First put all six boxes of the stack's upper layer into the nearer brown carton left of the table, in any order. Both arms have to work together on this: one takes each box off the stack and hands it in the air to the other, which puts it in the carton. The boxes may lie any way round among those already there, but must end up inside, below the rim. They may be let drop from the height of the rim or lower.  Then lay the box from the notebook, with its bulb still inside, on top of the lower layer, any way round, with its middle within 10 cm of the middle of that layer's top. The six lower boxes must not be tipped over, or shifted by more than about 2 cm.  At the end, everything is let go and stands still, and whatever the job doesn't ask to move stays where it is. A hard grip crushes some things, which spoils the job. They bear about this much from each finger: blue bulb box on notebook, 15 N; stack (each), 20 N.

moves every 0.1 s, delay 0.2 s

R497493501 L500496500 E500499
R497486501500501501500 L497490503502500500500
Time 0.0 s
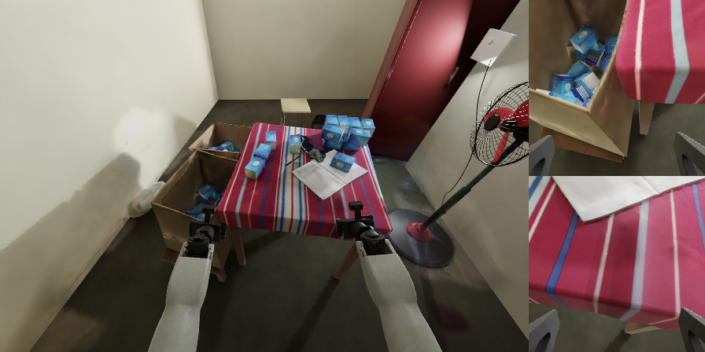C547 R583684365507561579599486502089e575655214 L440688366494562578599514497089e445655214 E500547

R490470505501501503500 L497481503505500500500
R484456508502501504500 L498475503507500500500
R480445511503501505500 L498467502508501500500
R480442511503501505500 L496463501509501500500
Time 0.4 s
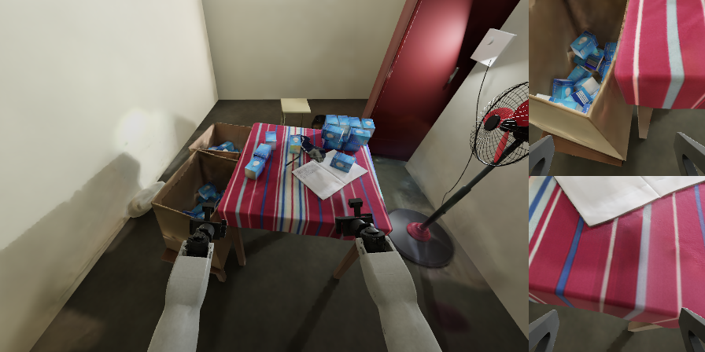C547 R579675366505562578599489502089e573655216 L441681367495559581599513496089e445655214 E500547

R480442510503501505500 L496459501510501500500
R480443510503501505500 L495459501509500501500
R481449508502501504500 L496465501508500501500
R489466505 L496478501504500500500
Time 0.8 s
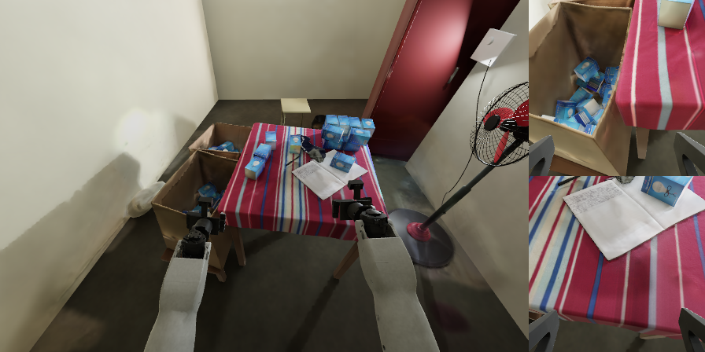C547 R571654371502559581600496500089e571654223 L442667367497548588599513496089e444654211 E500547

R494462504500500501500e588480525 L495480501504500500500
R502463504e575481526 L495482502504500500500
R496463504500501500500e558482525 L496485502504500501500
R496470503e536487519 L496491502
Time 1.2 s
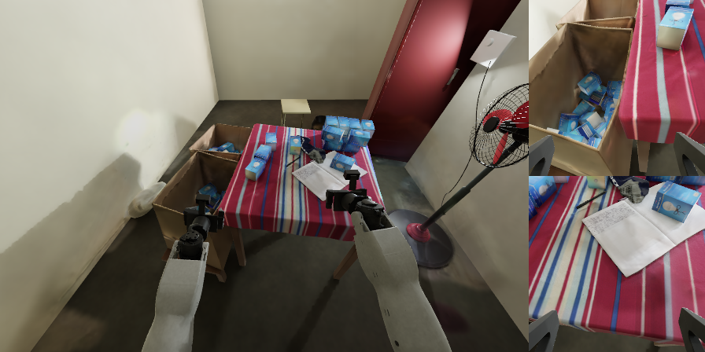C548 R572650366499559581600501501089e591655222 L448664357495544590599513499089e454657201 E500547

R502482503 L496496501
R504495501 L496498501
R502501499 L496498501
L496498501
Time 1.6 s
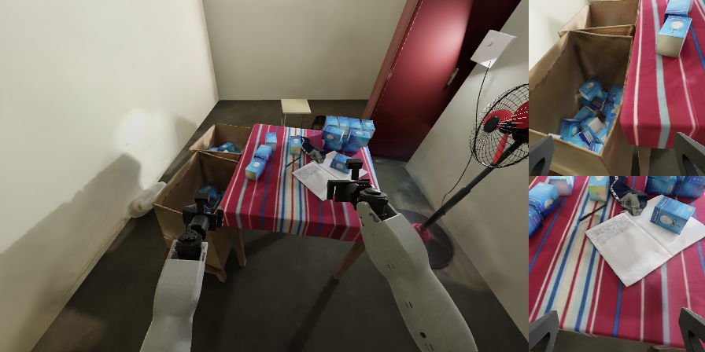C548 R571641368499557582600500502089e602652228 L448663357496542591599513499089e453657200 E500547

R502499498 L497498501
R501499499 L499498501
hold
hold
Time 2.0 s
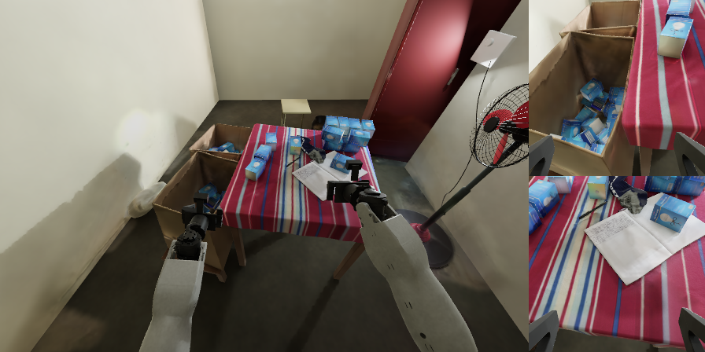C548 R571642367499558582600500502089e602652228 L447662357495542591599513499089e453657200 E500547

R501498500
hold
B505499499
B510498499
B515497498
B518496498
B519496498
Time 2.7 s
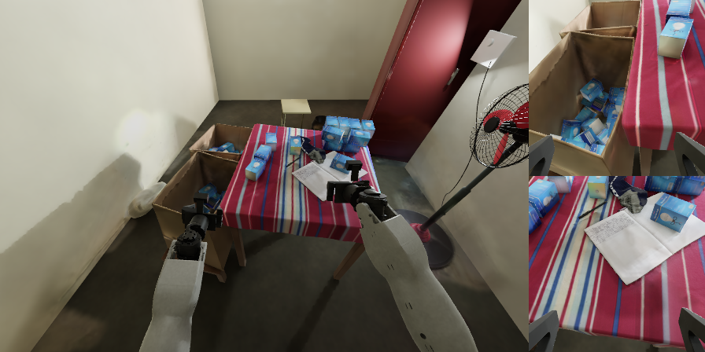C548 R571642368499558582600500502089e603652229 L448662358495542591599513499089e453657202 E500547

B520495497
B520495497
B520495498
B520495498
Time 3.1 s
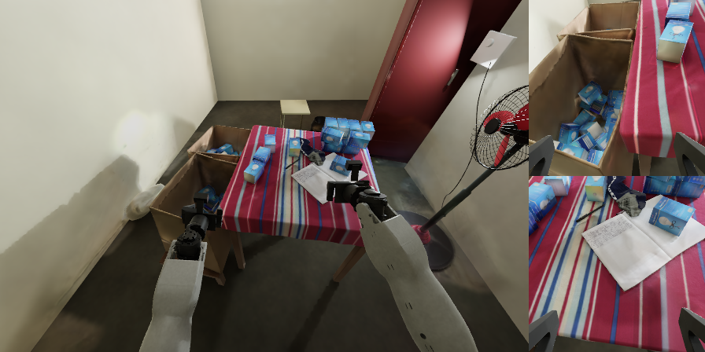C546 R570637369500558582600500500089e599646228 L447656361497542591599513497089e450652204 E500547

B520495498
B520495497
B520495497
B520495497
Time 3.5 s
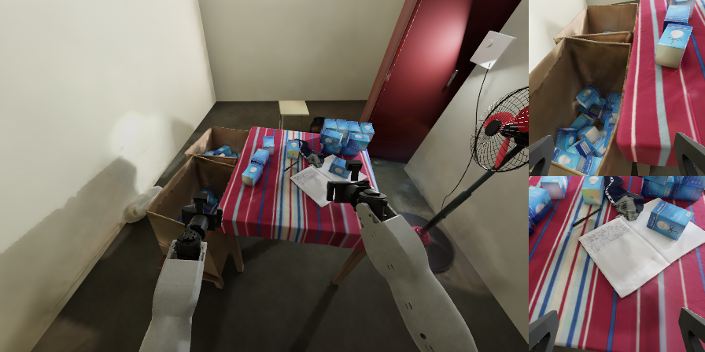C546 R569636372500558582600500500089e598646231 L446656364497542591599513497089e448651207 E500547

B519495497
B519496498
B519496498
B520496497
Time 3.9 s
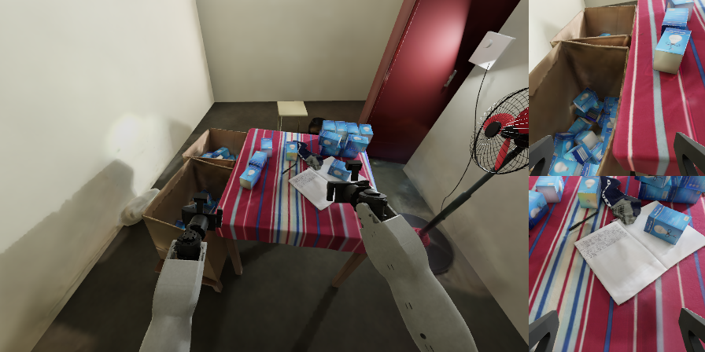C546 R567638373500558582600500500089e596648232 L443658364497542591599513497089e447653208 E500547

B520495497
B520495497
B520495497
B520495498
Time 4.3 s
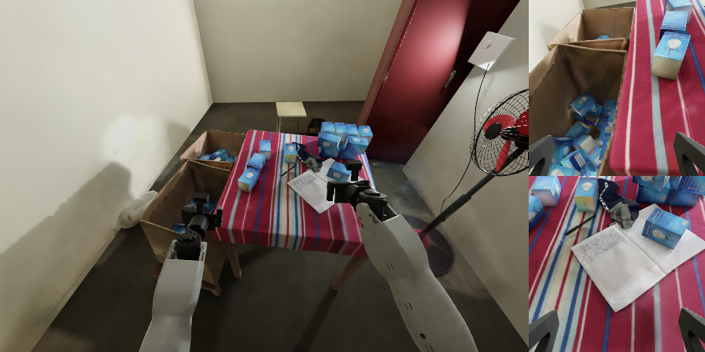C546 R571640370500558582600500500089e600650229 L448660362497542591599513497089e451655205 E500547

B520495498
B520495497
B520495497
B520495497
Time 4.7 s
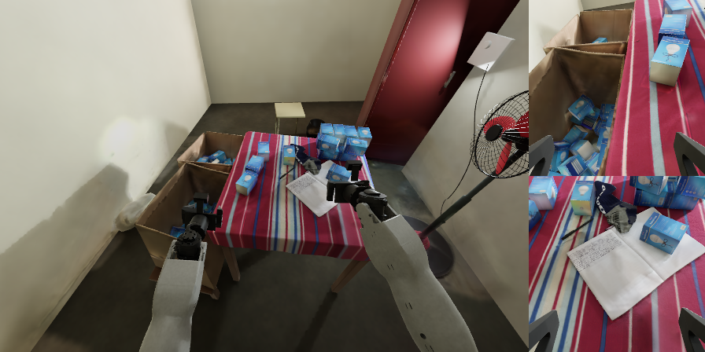C547 R569641369500558582600500500089e598650229 L446660362497542591599513497089e448656205 E500547

B520495498
B520495498
B519495497
B519496497
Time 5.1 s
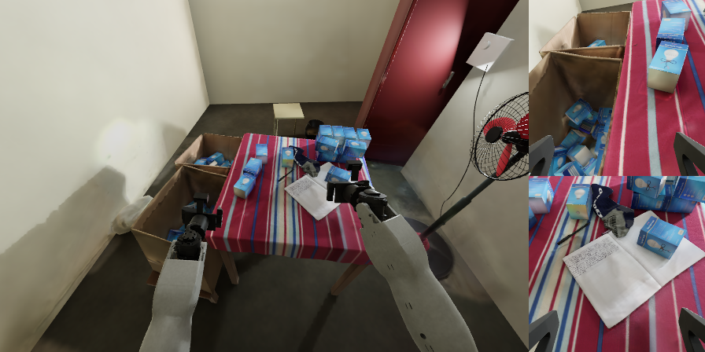C546 R573638373501558582600500499089e601648232 L450658366498542591599513496089e451653209 E500547

B519496497
B520496498
B520495498
B520495498
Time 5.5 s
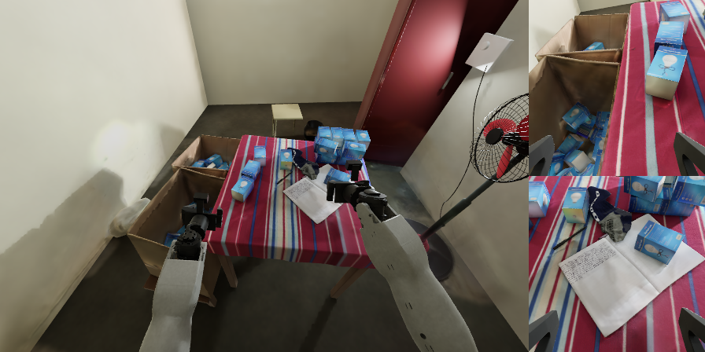C546 R570638374499558582600500501089e601647234 L446657364496542591599513498089e451653207 E500547

B520495497
B520495497
B520495498
B520495498
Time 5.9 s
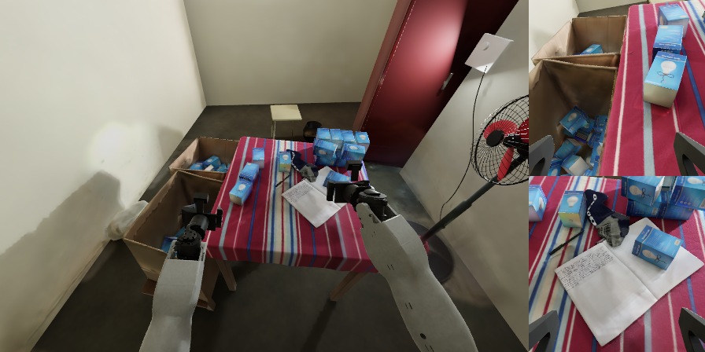C547 R571641371499558582600500501089e602650232 L447660362496542591599513499089e453656205 E500547

B520495498
B520495497
B519496497
B519496497
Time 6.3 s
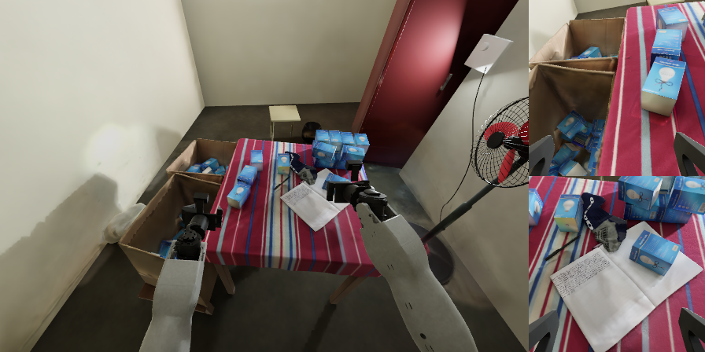C546 R568635373500558582600500500089e597645233 L444655365497542591599513497089e448650208 E500547

B519496497
B520495498
B520495498
B520495498
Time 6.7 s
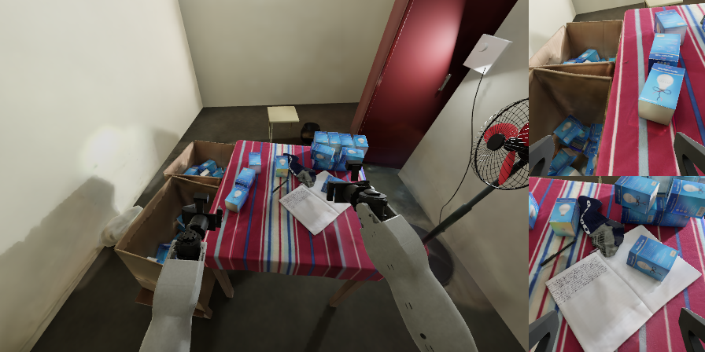C546 R570640376499558582600500501089e601650236 L446660367496542591599513499089e452655210 E500547

B520495497
B520495497
B520495497
B520495497
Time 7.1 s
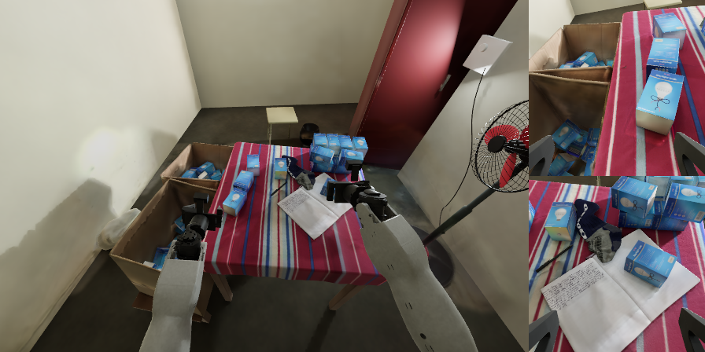C547 R571636370499558582600500501089e601646230 L448656361496542591599513498089e452651204 E500547

B520495498
B520495498
B520495498
B520496497
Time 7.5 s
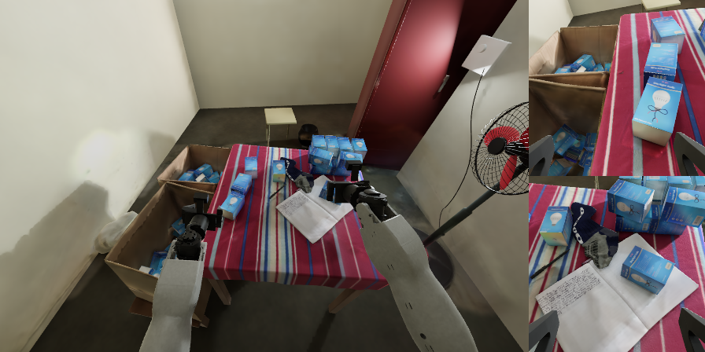C547 R574640370499558582600500501089e605650230 L451660360496542591599513499089e456655203 E500547

B520496497
B520496497
B519495497
B519495498
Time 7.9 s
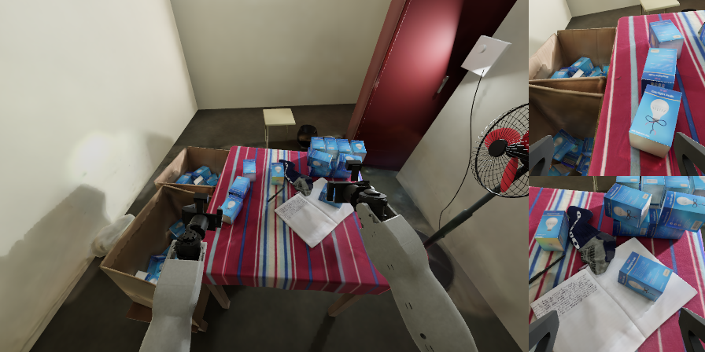C546 R572636369499558582600500501089e602646229 L448656360496542591599513498089e453651203 E500547

B519495498
B520495497
B520495497
B520495497
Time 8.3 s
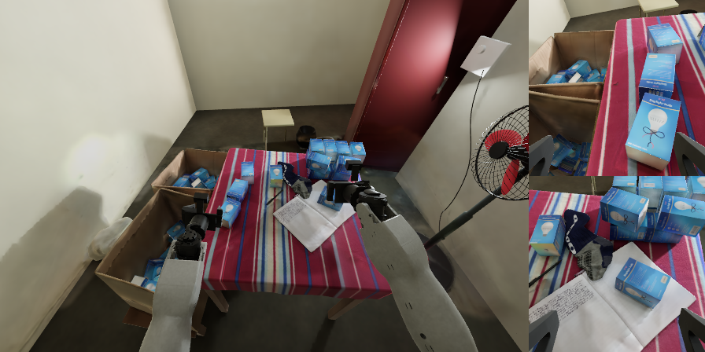C547 R566641371500558582600500500089e595650231 L443661363497542591599513497089e445656206 E500547

B520495498
B520496498
B520496497
B520496497
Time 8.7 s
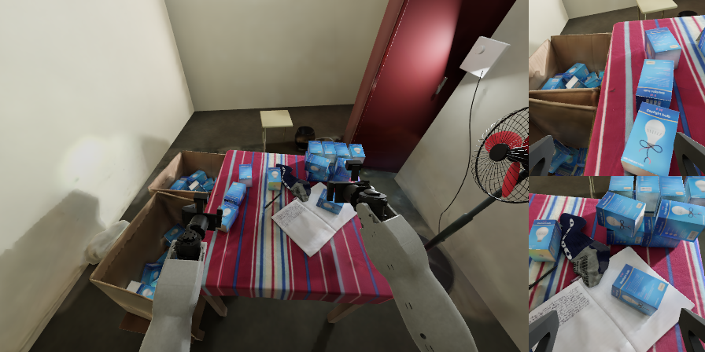C546 R569640373499558582600500501089e600649233 L446659364496542591599513498089e450654207 E500547

B520495497
B520495498
B520495498
B520495498
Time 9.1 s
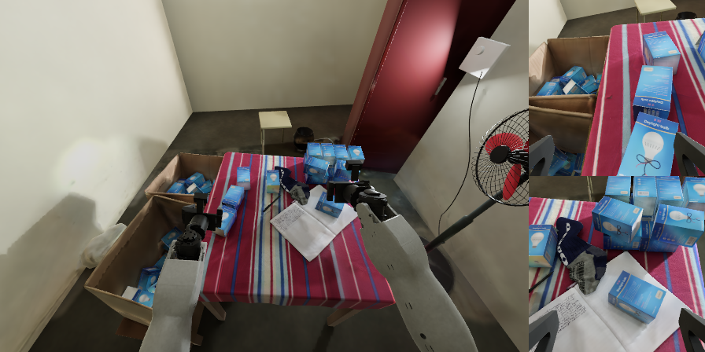C547 R568642370500558582600500500089e597651229 L444661361497542591599513498089e448657204 E500547

B520495497
B520495497
B520495497
B520496498
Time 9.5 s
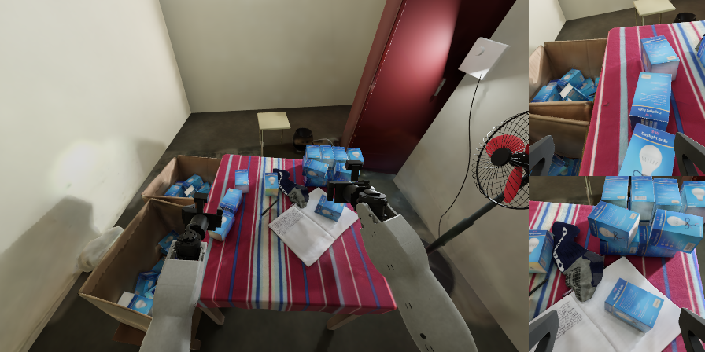C547 R571641371500558582600500500089e600650231 L447660363497542591599513498089e451656206 E500547

B520496498
B519496498
B519495497
B519495497
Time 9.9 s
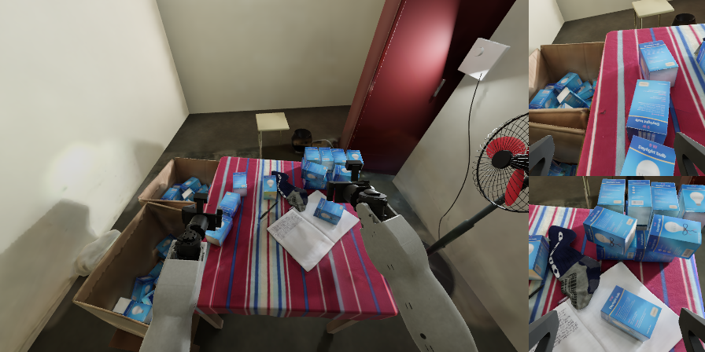C546 R568636375500558582600500500089e598646235 L445656367497542591599513497089e448651210 E500547

B520495497
B520495497
B520495498
B520495498
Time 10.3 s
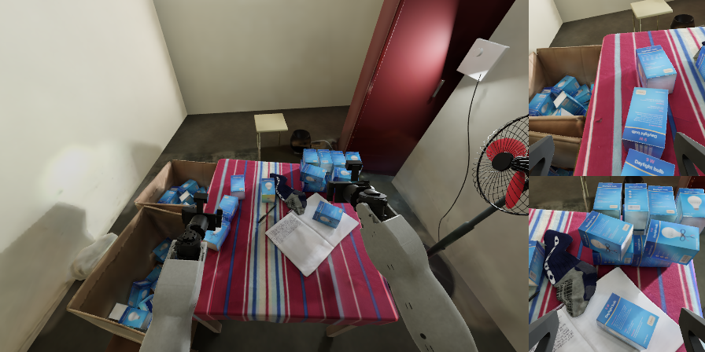C546 R571639373500558582600500500089e601649233 L448659365497542591599513498089e451654208 E500547

B520495498
B520496497
B520496497
B520496497
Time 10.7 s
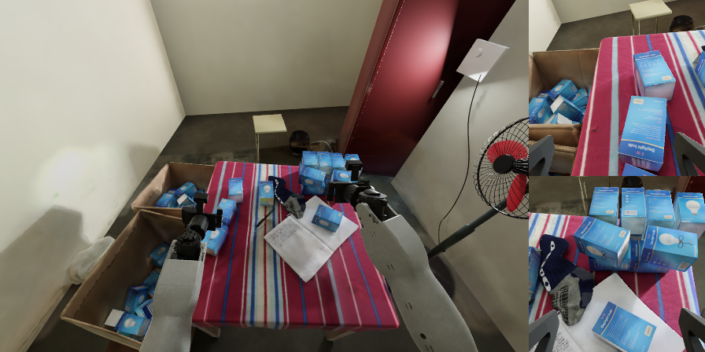C546 R569636373500558582600500500089e598645232 L446655365497542591599513497089e448650208 E500547

B520495497
B520495498
B520495498
B520495497
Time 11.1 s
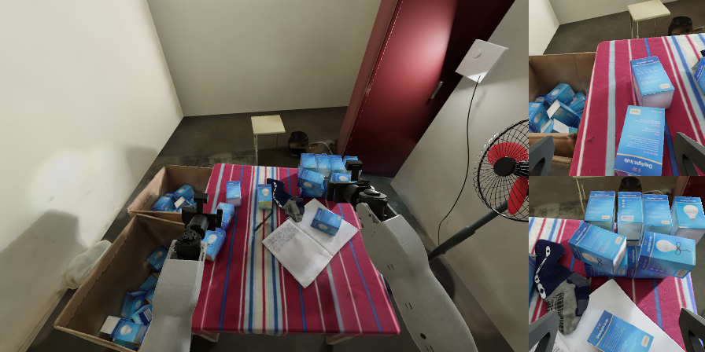C547 R570641370500558582600500500089e600651230 L447661362497542591599513498089e450656205 E500547

B520495497
B520495497
B520496497
B520496498
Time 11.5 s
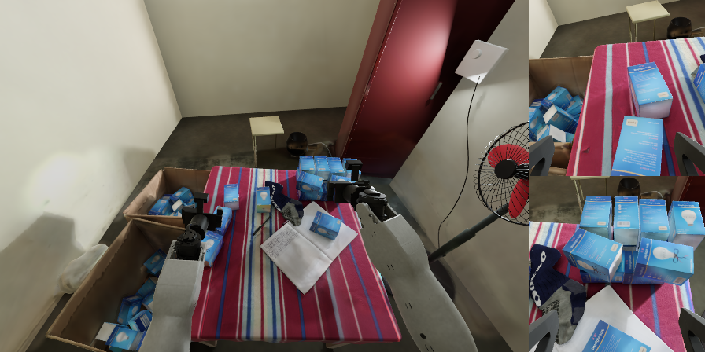C546 R569640371500558582600500500089e598649231 L446659363497542591599513497089e449655206 E500547

B520496498
B519495498
B519495497
B519495497
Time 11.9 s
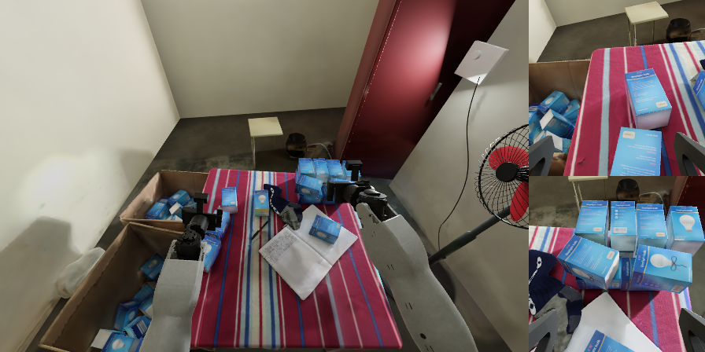C546 R569639372499558582600500501089e600648232 L446658362496542591599513499089e451653205 E500547

B520495497
B520496498
B520496498
B520496497
